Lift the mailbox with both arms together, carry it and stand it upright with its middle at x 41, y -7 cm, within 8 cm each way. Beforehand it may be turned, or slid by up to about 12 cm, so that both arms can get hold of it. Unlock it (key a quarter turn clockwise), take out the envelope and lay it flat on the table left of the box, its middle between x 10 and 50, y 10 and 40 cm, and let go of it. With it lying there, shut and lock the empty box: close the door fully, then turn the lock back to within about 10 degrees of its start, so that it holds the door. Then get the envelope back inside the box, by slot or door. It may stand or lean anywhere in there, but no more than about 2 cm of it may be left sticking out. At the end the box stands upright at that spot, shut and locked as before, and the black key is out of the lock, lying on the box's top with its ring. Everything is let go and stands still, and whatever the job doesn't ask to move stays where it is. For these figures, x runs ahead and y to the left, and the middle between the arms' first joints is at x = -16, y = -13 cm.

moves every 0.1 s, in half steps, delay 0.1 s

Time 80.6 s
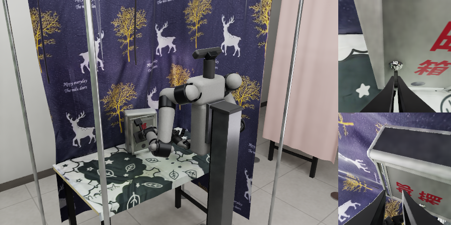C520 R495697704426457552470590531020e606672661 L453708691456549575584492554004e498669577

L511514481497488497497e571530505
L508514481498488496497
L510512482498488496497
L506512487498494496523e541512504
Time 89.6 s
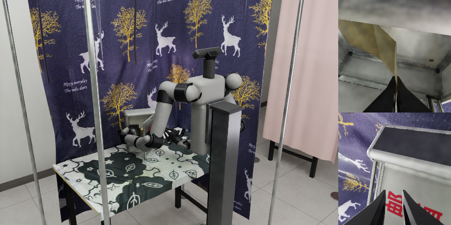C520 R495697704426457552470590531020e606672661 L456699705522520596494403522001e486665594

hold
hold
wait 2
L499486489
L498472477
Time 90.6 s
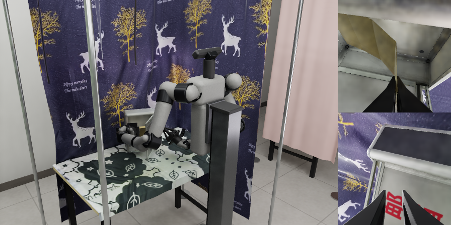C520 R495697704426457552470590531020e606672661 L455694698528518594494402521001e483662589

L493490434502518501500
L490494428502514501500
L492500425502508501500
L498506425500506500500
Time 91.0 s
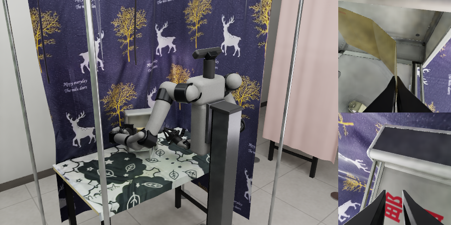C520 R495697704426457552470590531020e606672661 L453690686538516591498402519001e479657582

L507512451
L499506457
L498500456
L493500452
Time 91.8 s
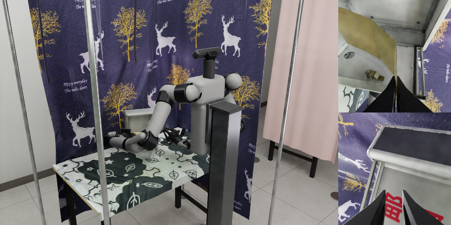C520 R495697704426457552470590531020e606672661 L452691670541516590498402518001e480655573

L491506477
L495508481
L497506482
L495504481
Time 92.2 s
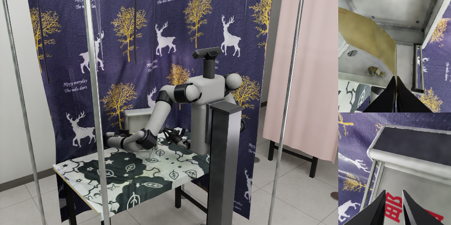C520 R495697704426457552470590531020e606672661 L450691667541516590498402518001e478653571

L495504481
L497504485e492484488
L499504492e492486491
L501504496
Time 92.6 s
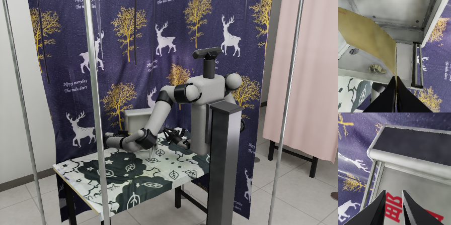C520 R495697704426457552470590531020e606672661 L449691664541516590499402518001e478652570

hold
hold
L471506494497488497500
L442512488493476496500
L440516484491476498500
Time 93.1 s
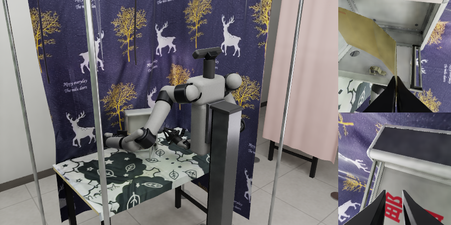C520 R495697704426457552470590531020e606672661 L446691664536516592496402519001e477651569

L441514489491476498500
L431514495491472498500
L446510496493480499500
L450510510491478498500
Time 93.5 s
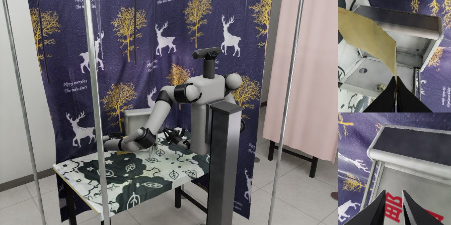C520 R495697704426457552470590531020e606672661 L433695662519521596491403523001e477650569

L438510524491472498500
L453506518494480498500e508522525
L465512517494482498500e512526526
L462516523494476495500
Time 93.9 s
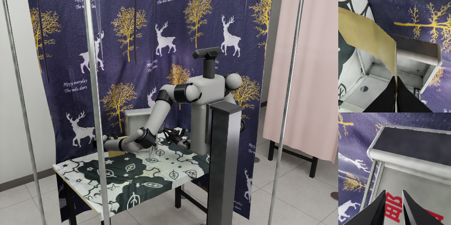C520 R495697704426457552470590531020e606672661 L423697665504527596486405527001e477652572

L474524509492480494500
L495530493491488495500
L516540469491492495500
L534548453492498494500e539522475
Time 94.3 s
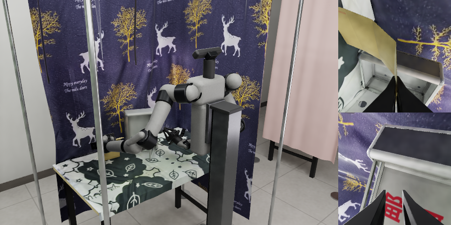C520 R495697704426457552470590531020e606672661 L419701666493531595480406529001e479655574

L527540462494500495500e530520486
L527544462491500495500
L532550456491500495500
L525540464493500496500
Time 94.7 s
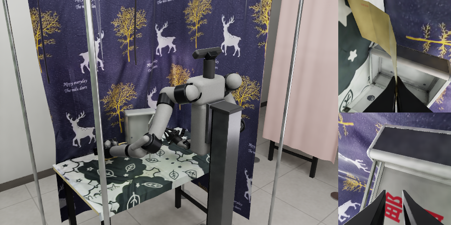C520 R495697704426457552470590531020e606672661 L423707659493534594477408532001e484658570

L526540469494502495500
L522542464493500496500
L522548461491500495500
L525550464491500495500
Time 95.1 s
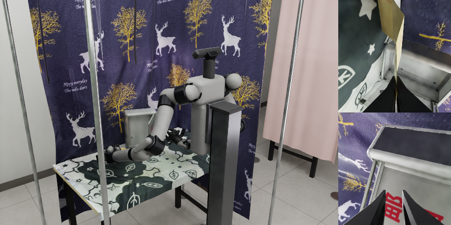C520 R495697704426457552470590531020e606672661 L428716653494538592475410536001e488659568

L519536474495502496500e517514504
L517530483497502497500e516516509
L510526485497498497500
L510518488
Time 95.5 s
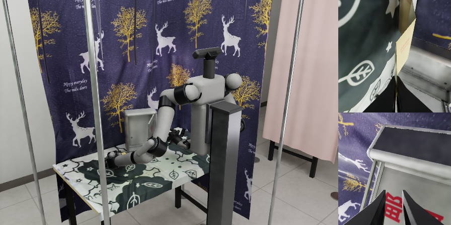C520 R495697704426457552470590531020e606672661 L431723648496542591473412540001e490661568

L507518488
L506512490498500499500
L505510491
L506512492e508512512
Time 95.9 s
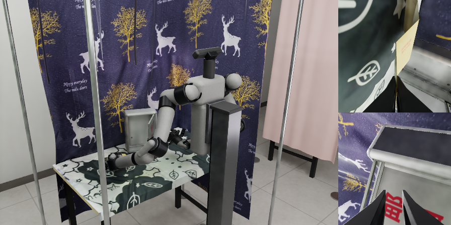C520 R495697704426457552470590531020e606672661 L432726647495543590472413540001e491662568

L508516491e510512513
L507514495
L504506495
L503502497
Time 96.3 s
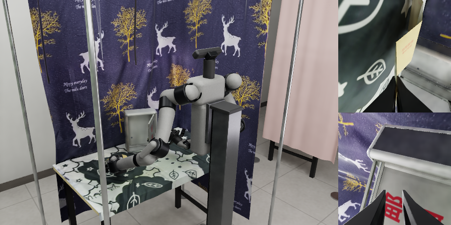C520 R495697704426457552470590531020e606672661 L433729645495543590472413541001e493663569

hold
hold
hold
hold
hold
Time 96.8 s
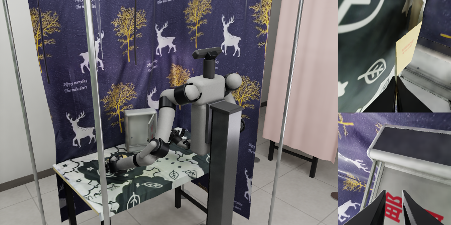C520 R495697704426457552470590531020e606672661 L434729645496543590472413541001e493663569

hold
L500500497498500499524
L500500497498500499524
L500500494500500500540
L500500494500500500526
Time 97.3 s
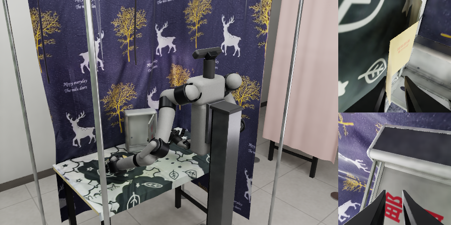C520 R495697704426457552470590531020e606672661 L434729645496543590472413541028e493663569

L498500493500500500537
L500500494501500498525
L502500486501500498532e509508505
L500498479500500500520e512508502
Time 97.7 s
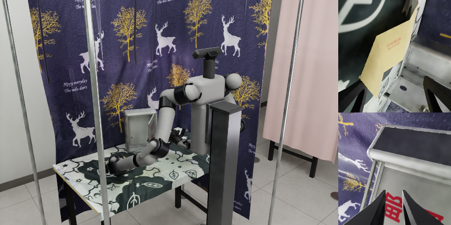C520 R495697704426457552470590531020e606672661 L434729644496543590472413540074e493663569

L502498470503498500511
L511504459504500498500
L507494451503496503500
L502480454502492507500
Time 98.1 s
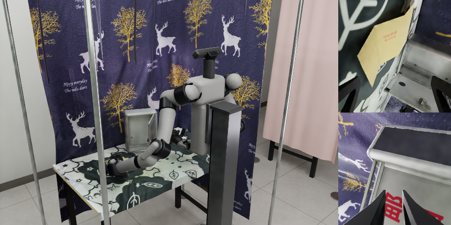C520 R495697704426457552470590531020e606672661 L434727637495540591472412537089e496664567

L508470478501486511500
L511472496498480514500e586528491
L520480520500476516500e600538511
L521492534498474514500
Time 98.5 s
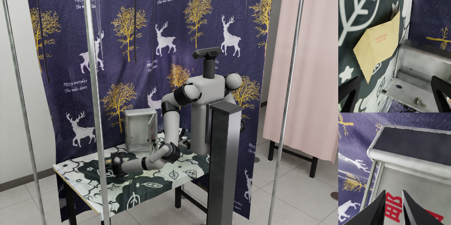C520 R495697704426457552470590531020e606672661 L433720634481538590478409534089e507666563

L518498528498482509500
L512500523499488507500
L510506522496490507500
L515504526500492506500
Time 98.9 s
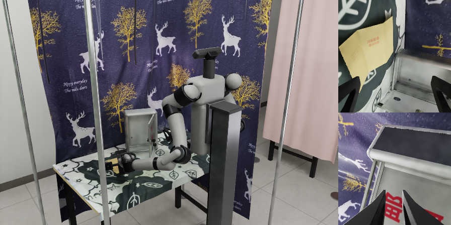C520 R495697704426457552470590531020e606672661 L435720639467537587481407532089e519671566

L510504522500492503500
L507502516499492504500
L509500518499494504500
L510504516500494503500
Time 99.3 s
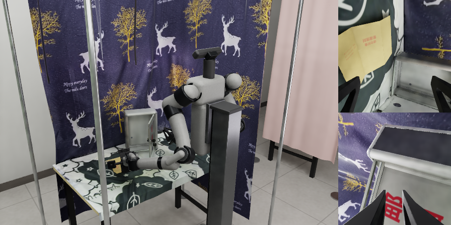C520 R495697704426457552470590531020e606672661 L437720643461536585483407532089e524672568

L507504516500494503500
L507500514
L504498508
L502498504
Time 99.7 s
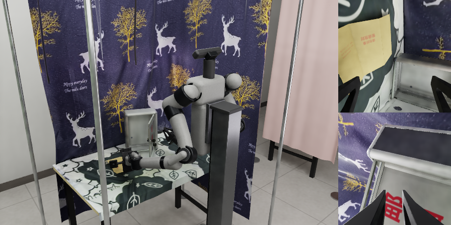C520 R495697704426457552470590531020e606672661 L438721645458536583484407532089e526673570

L502500504
L502500504
L502500504
hold
hold
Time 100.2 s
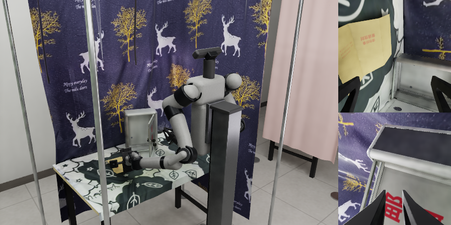C520 R495697704426457552470590531020e606672661 L438721646458536583484407532089e526673570

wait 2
L485502524500498500500
L467504548500496500500
L467500545
L460498545499496502500
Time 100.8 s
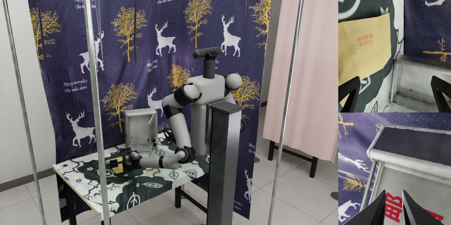C520 R495697704426457552470590531020e606672661 L436722651457535583483406531089e524674573

L459510546
L473510538
L470502530499496502500
L472512526
